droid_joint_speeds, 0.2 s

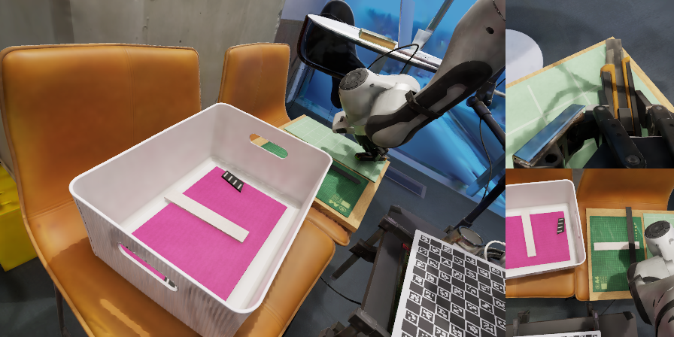R joints -14 56 -21 -95 -44 135 -52, 464 -462 49, -39 -62 -68, -87 49 5, 32. Camera 455 442 440, 33 -73 -60, -77 -57 27

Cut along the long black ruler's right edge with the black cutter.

[0.02, 0.05, -0.01, 0.02, -0.02, 0.02, 0.05, 1.00]
